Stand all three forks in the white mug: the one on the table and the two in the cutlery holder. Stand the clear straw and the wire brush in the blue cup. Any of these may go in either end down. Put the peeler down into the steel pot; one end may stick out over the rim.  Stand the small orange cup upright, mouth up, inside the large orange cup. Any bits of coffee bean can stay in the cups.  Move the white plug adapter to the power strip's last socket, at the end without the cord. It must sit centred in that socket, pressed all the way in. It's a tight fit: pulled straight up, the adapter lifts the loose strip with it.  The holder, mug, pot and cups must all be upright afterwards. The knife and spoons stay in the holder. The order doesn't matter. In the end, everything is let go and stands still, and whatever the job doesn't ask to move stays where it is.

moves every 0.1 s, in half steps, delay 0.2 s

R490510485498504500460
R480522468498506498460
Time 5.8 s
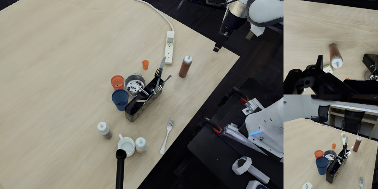C563 R586653389493600495445492417087e664550303

R460542439492516497460
R441556415489524495460
R429568400485534494468
R424576395481542492477
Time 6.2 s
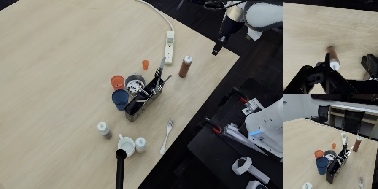C563 R584656383494600493442491419060e663550304

R426576394477550491487
R427576398474554489500
R429574402474556487500
R430572406474558487500
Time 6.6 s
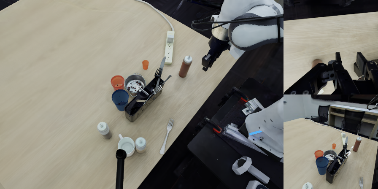C563 R573666367496599484426486434032e657549307

R430570406472560487500
R428570408472562487500
R428568408472562485500
R428568408472560485500
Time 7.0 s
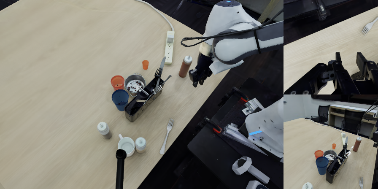C563 R564677352496596471410484459032e648547313

R424568407472560485500
R419568405470560486500
R417570404472558485500
R415574402472556485500
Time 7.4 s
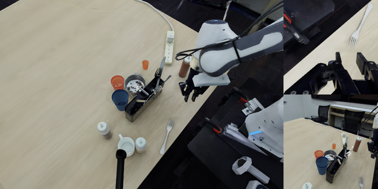C563 R554688335491590458401487494032e635548319

R413580400476552485500
R412584398476548487500
R423588415480538488500
R433592432485532492500
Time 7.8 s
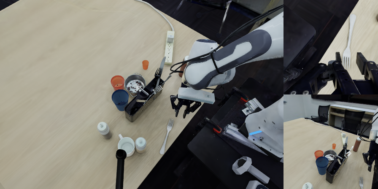C563 R545697321485585450402494518032e624551323

R451586462491522493500
R464578484496514497500
R473552497498508500500
R476530503
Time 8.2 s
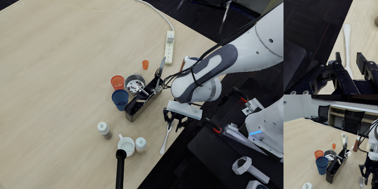C563 R539709310482582446405500532032e610556327

R480512503
R480502505
R484498504
R486498504
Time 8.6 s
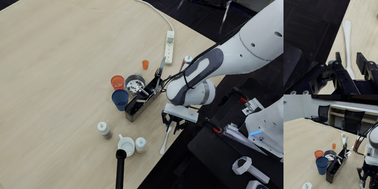C563 R538714310482582446406502533032e604560330

R488500502
R494500501
hold
hold
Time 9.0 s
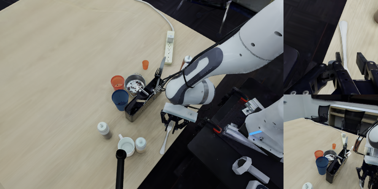C563 R536714311480582446406500534032e604560330

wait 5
R498516498
R498532496
R498550496
R499562496
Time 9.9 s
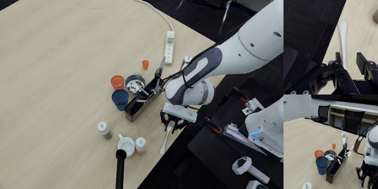C563 R536715310480582446406500535032e602561330

R498560498
R496554501
R494542501498498500500
R494532501
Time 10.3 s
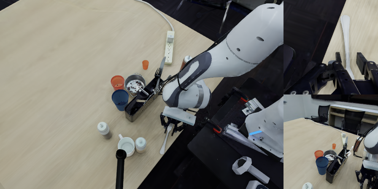C563 R536722310480582446406500534032e597565332

R494520503
R497510504
R497504504
hold
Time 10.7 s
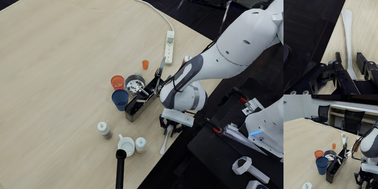C563 R536727310481582446406500534032e593569334

hold
hold
R500502502500500500467
R500502502500500500467
R502502502500500500470
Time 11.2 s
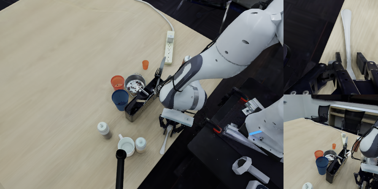C563 R535727310481582446406500534029e593569335

R504502499500500498481
R506502499500500498490
R506502497500500498491
R506502497500500498491
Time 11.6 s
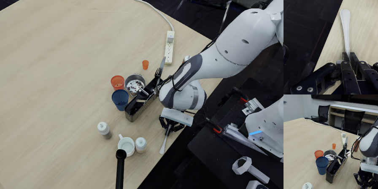C563 R535727310480582446406500534009e593569335

R506502497
R506502497
R506502497
R506502497
R506482497
R506462497
R502432502504494501491
R501404504507488505491
R493366509512476513491
R489338509514466516491
R489328511519458522491
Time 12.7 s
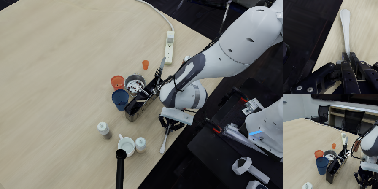C563 R534723311481583447405498531009e596566333

R494326515521452524491
R500336516523448525491
R504346518525446525491
R502356516526444527491
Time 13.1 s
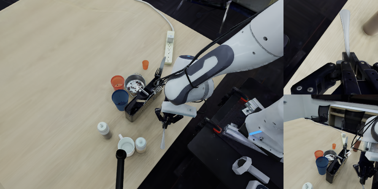C563 R529703314483586451401485509009e610556327

R498362514528442527491
R490372513528440529491
R479376511528438529491
R463384509528436531491
